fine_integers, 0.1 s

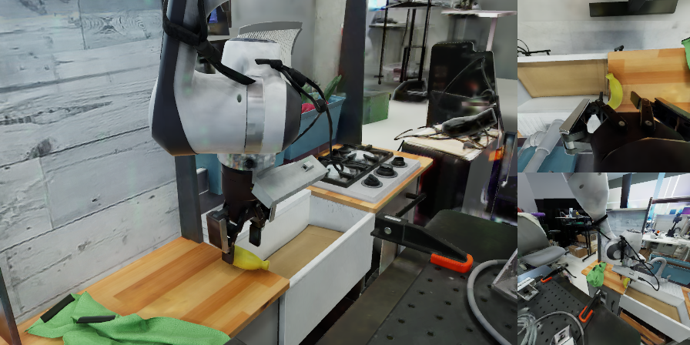R 612 -148 33, 9 -2 -100, -1 100 -2, 61. Camera 180 321 434, 60 -71 -38, -76 -64 0
61187,-14807,3252,-114,30540,-337,6137

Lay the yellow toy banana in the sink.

61614,-14754,2269,-45,30413,-29,6172
